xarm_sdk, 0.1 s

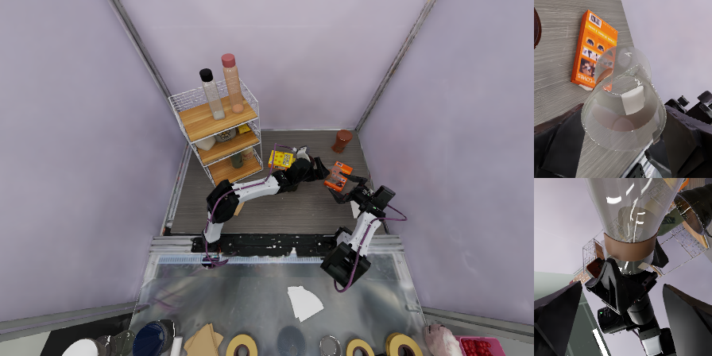R 235 -284 213, 82 51 -24, -49 41 -77, 86. L 294 -219 200, 59 -72 -35, -31 -61 73, 72. Camera -155 16 951, 49 2 -87, 0 -100 -2
right.set_servo_cartesian([235.0, -283.5, 213.2, -107.6, 36.1, -68.7])
right.set_gripper_position(849)
left.set_servo_cartesian([294.1, -218.5, 199.6, 115.7, -35.6, 23.6])
left.set_gripper_position(706)

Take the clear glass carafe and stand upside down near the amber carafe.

right.set_servo_cartesian([235.4, -283.2, 211.6, -108.0, 36.6, -68.9])
right.set_gripper_position(848)
left.set_servo_cartesian([293.2, -217.7, 200.6, 115.8, -35.7, 23.3])
left.set_gripper_position(304)
